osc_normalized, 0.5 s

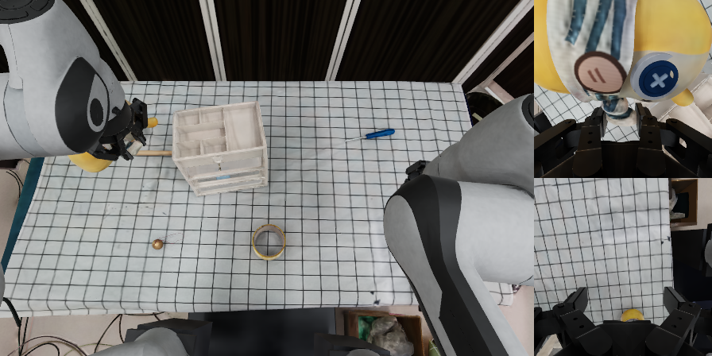R 331 -243 313, 0 0 -100, -100 1 0, 85. L 422 299 310, 1 4 -100, 89 -45 -1, 30. Camera 158 3 870, 37 3 -93, 10 -100 1

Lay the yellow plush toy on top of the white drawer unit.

[0.000, 0.000, 0.000, 0.000, 0.000, 0.000, -1.00, 0.116, -0.379, 0.021, -0.005, -0.004, 0.018, 1.00]
